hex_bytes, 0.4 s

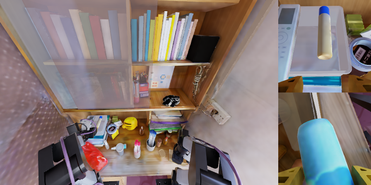R 279 733 266, 2 100 8, -43 8 -90, 45. L -355 643 411, -2 59 81, 100 -3 5, 41. Camera 896, 1 57 82, 100 -2 0

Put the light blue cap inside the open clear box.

9D75BF91D949634D32FFF8008008008008008008D8
